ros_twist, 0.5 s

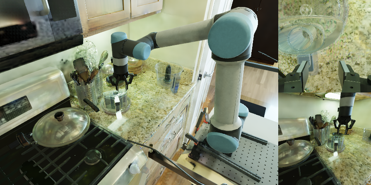R 543 178 196, 1 0 -100, -66 -75 0, 39. Camera -47 757 755, 51 -63 -59, -78 -63 0

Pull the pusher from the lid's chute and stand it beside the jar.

twist: {linear: {x: 0.003, y: 0.013, z: 0.000}, angular: {x: 0.01, y: 0.00, z: 0.02}}
gripper: {position: 0.039}
